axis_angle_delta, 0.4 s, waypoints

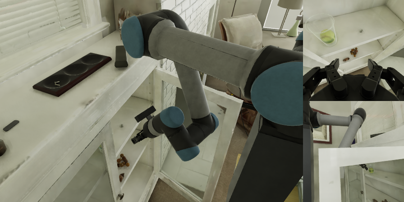R 489 -39 407, 59 -21 -78, -32 -95 1, 72. Camera 153 547 1101, 35 -73 -59, -90 -43 0

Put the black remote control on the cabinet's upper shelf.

position: 0.1 -0.7 16.5; rotation: -0.04 -0.20 -0.98 13.3; gripper: 7.2
